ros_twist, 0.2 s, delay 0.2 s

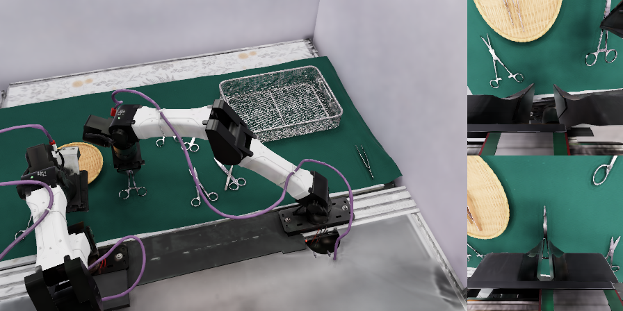R 244 173 49, 42 8 -90, 1 -100 -8, 11. L 134 313 78, 49 -6 -87, -12 -99 0, 43. Camera -510 49 1008, 60 -14 -78, -23 -97 0

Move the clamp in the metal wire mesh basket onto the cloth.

right_twist: {linear: {x: -0.004, y: -0.005, z: -0.007}, angular: {x: -0.04, y: 0.00, z: 0.00}}
right_gripper: {position: 0.025}
left_twist: {linear: {x: 0.000, y: 0.000, z: 0.000}, angular: {x: 0.00, y: 0.00, z: 0.00}}
left_gripper: {position: 0.044}
